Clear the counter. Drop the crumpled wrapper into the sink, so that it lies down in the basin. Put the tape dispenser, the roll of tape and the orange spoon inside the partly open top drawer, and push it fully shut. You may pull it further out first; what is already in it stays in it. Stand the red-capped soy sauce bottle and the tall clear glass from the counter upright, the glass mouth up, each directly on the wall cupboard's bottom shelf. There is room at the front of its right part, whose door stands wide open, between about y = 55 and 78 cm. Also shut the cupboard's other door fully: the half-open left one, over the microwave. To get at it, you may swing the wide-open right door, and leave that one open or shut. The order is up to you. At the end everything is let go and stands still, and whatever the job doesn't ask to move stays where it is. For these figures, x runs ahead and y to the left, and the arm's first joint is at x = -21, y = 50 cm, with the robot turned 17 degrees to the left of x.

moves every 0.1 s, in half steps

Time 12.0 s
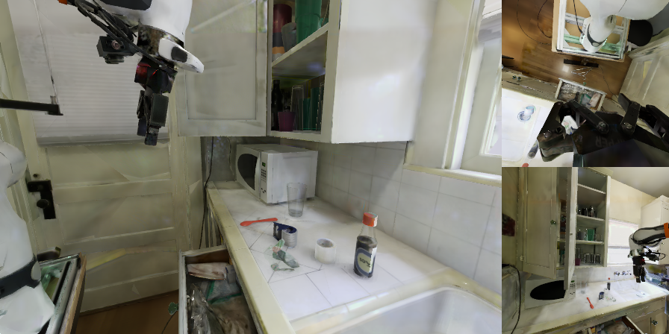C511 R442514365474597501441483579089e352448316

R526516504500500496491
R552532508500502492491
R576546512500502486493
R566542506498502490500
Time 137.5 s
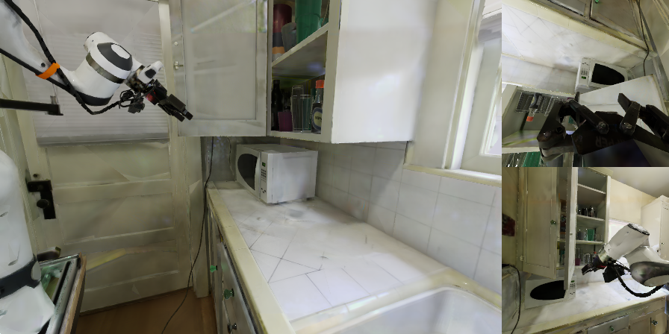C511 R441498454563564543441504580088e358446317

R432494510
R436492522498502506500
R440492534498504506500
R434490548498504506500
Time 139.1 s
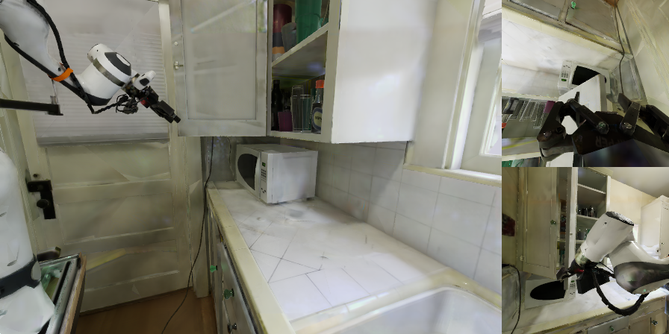C511 R422500479558567546438500579088e364442334

R528482528
R526482526
R524482524
R524482524
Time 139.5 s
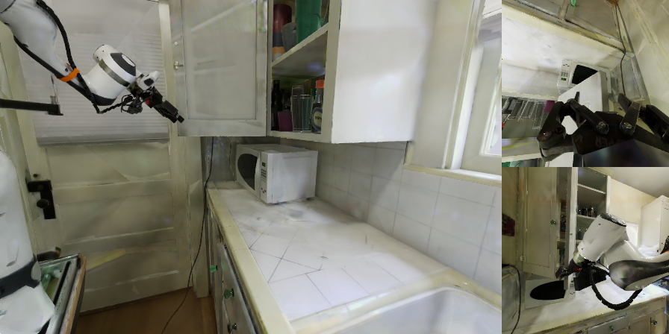C511 R425500481558567546439500579088e366442336

R522484524
R518484520
R514484516
R510484514
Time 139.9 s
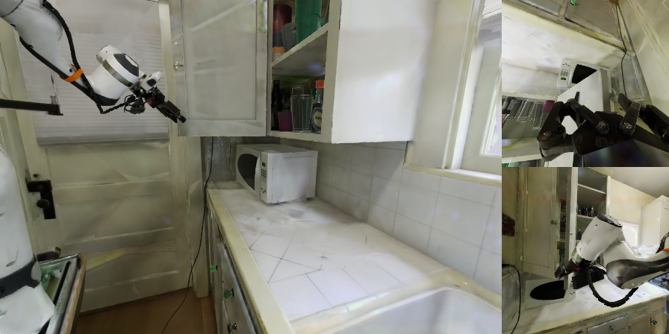C511 R426500483558567545439500579088e367442338

R508482512
R508482510
R508484510
R508486508
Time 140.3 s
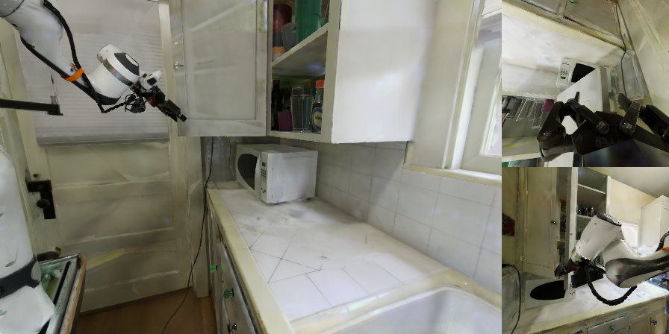C511 R427499484559567546439499579088e367442338

R506492504
R504498500
hold
hold
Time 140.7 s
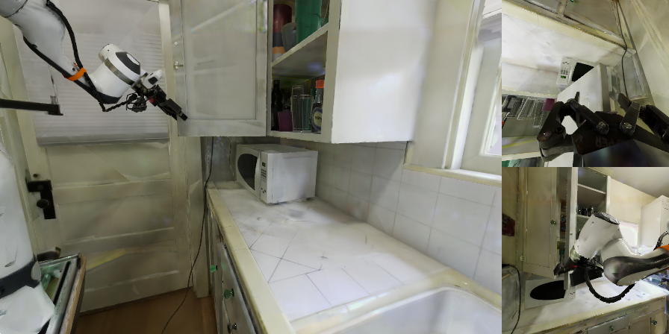C511 R427498484559567545440500580088e367442339

hold
hold
hold
R512500472
R526500446
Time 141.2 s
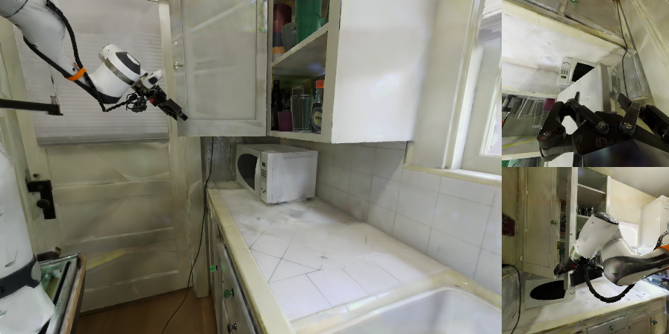C511 R428498484559567545440501580088e367442339

R532500434
R530500412
R522500400
R514500404
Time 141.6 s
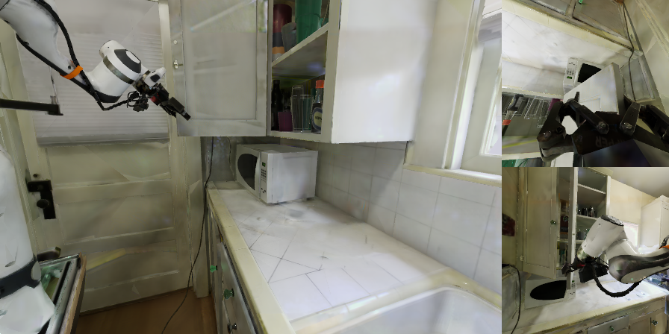C511 R434498475560568543440502580089e364442334

R518500394504496502500
R518500390506496502500
R512502402506494502500
R516502400508494502500
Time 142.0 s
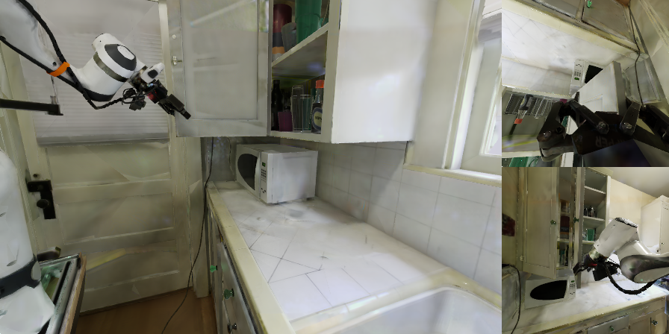C511 R438497462560568542440504580089e360444324

R520502398508494504500
R518504410508494504500
R524504408508494504500
R528504406508494504500
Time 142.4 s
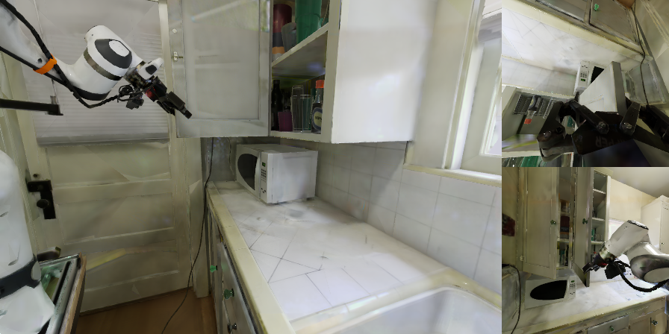C511 R442497452560568542439504579089e357446316

R524504418508494504500
R530504416508494504500
R532504416510494504500
R526506428510494504500
